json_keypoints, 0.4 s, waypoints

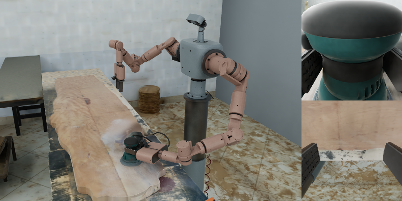R 434 -414 202, 4 0 -100, 1 -100 0, 82. L 566 331 116, 58 -81 -10, -81 -58 0, 65. Camera 949 1673 886, -32 -88 -34, -94 34 0
{"right": {"points": [428.7, -414.5, 322.1, 433.2, -363.1, 202.4, 433.8, -464.8, 202.0]}, "left": {"points": [496.6, 427.5, 127.3, 532.0, 305.8, 115.5, 600.7, 355.2, 115.6]}}

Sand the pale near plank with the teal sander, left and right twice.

{"left": {"points": [497.1, 404.3, 126.4, 545.7, 292.9, 114.8, 582.3, 317.7, 114.9]}}
